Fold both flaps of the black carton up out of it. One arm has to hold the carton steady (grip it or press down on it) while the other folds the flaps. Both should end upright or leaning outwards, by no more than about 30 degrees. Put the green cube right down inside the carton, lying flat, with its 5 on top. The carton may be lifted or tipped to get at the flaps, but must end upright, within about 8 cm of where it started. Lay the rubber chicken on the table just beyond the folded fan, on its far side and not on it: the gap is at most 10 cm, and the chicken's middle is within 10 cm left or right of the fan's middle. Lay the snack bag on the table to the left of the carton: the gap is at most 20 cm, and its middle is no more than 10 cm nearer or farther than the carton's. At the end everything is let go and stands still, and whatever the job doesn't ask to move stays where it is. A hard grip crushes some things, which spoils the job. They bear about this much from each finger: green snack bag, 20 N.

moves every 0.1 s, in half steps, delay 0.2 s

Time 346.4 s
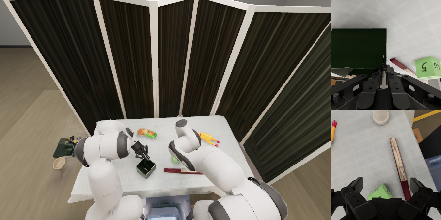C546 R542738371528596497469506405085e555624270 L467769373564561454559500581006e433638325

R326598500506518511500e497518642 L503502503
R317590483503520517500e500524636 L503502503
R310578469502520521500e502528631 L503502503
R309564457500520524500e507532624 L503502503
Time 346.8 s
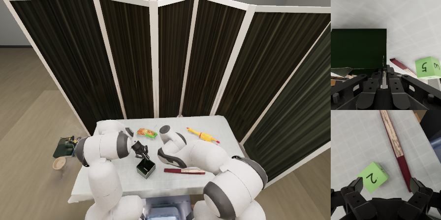C546 R515753370526597499460510409085e554625288 L467769373564561454559500581006e433638325

R313546453498520528500e513536618 L503502503
R323530450495522531500e517536609 L503502503
R336518450492522532500e518538600 L503502503
R352508453490520531500e520538592 L503502503
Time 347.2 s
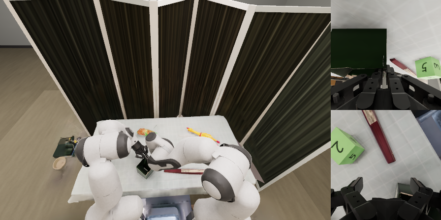C546 R487760362515599499450507413085e553628301 L467769373564561454559500581006e433638325

R373500456491518529500e521536584 L503502503
R394494463491516525500e522534573 L503502503
R417494471491514520500e518530561 L503502503
R440496482491510516500e515524549 L503502503
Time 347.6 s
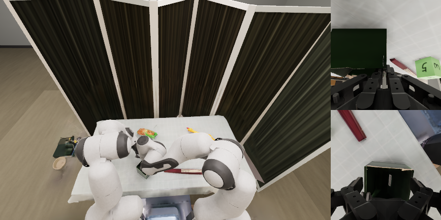C546 R469759355503600497443499418085e554631309 L467769373564561454559500581006e433638325

R464500492493506510500e513520539 L503502503
R479502497495504506500 L503502503
R487504499496504505500 L503502503
R489504500498502505500 L503502503
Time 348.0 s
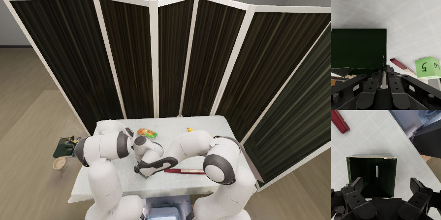C546 R461758352497600495440494420085e555633314 L467769373564561454559500581006e433638325

R490504498 L501502503
R490504498 L501502503
R491506496 L503502503
R495506498 L503502503
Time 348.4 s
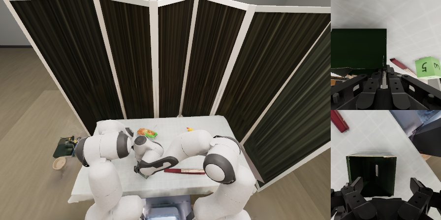C546 R461758352496600495440493421085e556633315 L467769373564561454559500581006e433638325

R496504498 L501502503
L501502503
L501502503
L501502503
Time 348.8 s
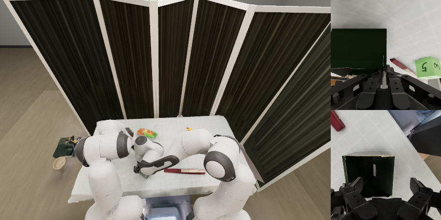C546 R460759351494600493439491421085e557634317 L467769373564561454559500581006e433638325

L501502503
L503502503
L501502503
R504500502 L501502503
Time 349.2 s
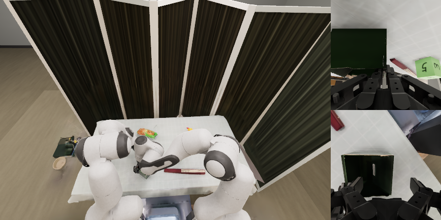C546 R459759351493600493440490421085e557635317 L467769373564561454559500581006e433638325

R504500502 L501502503
R504500502 L503502503
R504500502 L503502503
L501502503
L501502503
L501502503
L503502503
L501502503
L501502503
L503502503
R504530500 L501502503
R505560498 L501502503
R502558495501500498500 L501502503
R495574487e462522525 L503502503
R490580482e460528530 L501502503
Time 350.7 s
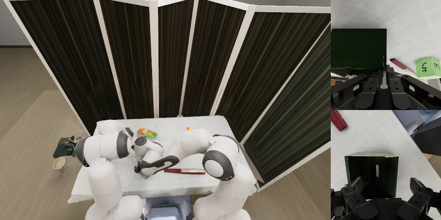C546 R462763353497600496439495421085e555635318 L467769373564561454559500581006e433638325

R488576483496498505500 L503502503
R489574482493498506500 L503502503
R489566482490498507500 L501502503
R488562483490500508500e478530534 L501502503
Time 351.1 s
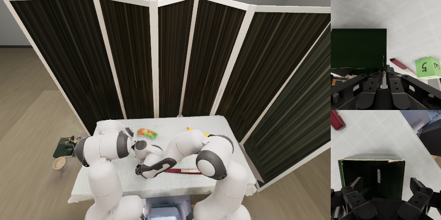C546 R462770353498600497439496421085e550637319 L467769373564561454559500581006e433638325

R487558485489500510500e478528529 L501502503
R486546487490500508500 L501502503
R486538483487498509500 L503502503
R486534483486498511500 L501502503
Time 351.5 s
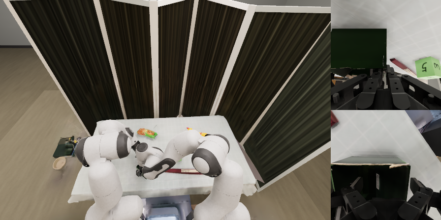C546 R462778353496600496439495421085e547640322 L467769373564561454559500581006e433638325

R485534484483496512500e491522525 L501502503
R487536485483496512500e492524527 L501502503
R489538486483496512500 L503502503
R487534485486498511500
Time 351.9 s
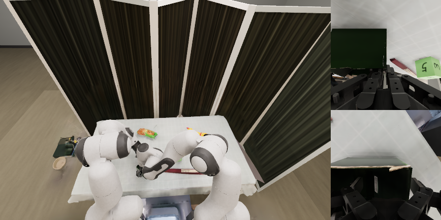C546 R462780352494600493439491421085e546641323 L467769373564561454559500581006e433638325

R489530486487498509500
R491528487488498508500
R492524490490496508500
R491520491490496508500
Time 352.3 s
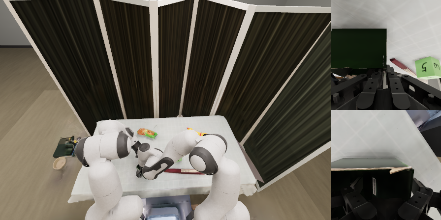C546 R461781351493599491439488422085e546642325 L467769373564561454559500581006e433638325

R491520491490498508500
R493518492492498507500
R492512494496498505500
R493506497
